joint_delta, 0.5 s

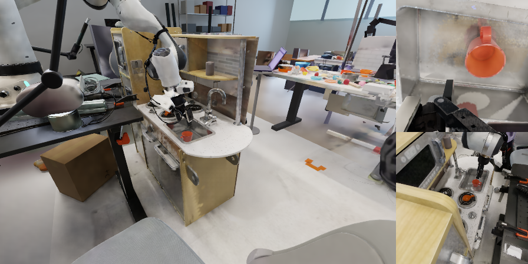R joints 13 65 -34 -105 95 148 -100, 554 -234 45, 24 4 -97, -19 98 0, 79. Camera 186 -949 447, 46 74 -49, 85 -53 0

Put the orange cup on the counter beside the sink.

R505497497490499497503500
